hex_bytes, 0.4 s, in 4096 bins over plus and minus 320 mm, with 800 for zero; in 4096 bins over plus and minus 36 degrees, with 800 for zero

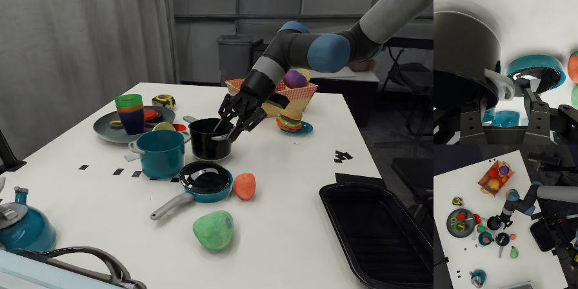R 20 309 615, -59 69 -42, 58 0 -82, 42. Camera 403, -1 49 87, 100 1 0

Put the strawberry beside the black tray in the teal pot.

7957FD7977F88008082D6
